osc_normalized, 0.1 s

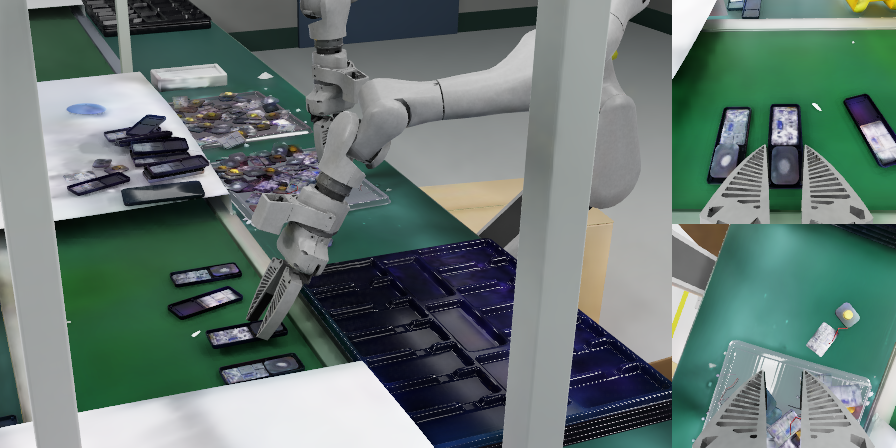R 414 -140 103, -4 7 -100, 94 34 -2, 49. L 728 329 37, 50 0 -87, 0 -100 0, 49. Camera 1126 1698 837, -33 -85 -40, -93 36 0

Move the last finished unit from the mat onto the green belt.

[0.000, 0.000, 0.000, 0.000, 0.000, 0.000, 0.17, -0.001, -0.003, -0.008, 0.000, 0.000, 0.000, 0.35]
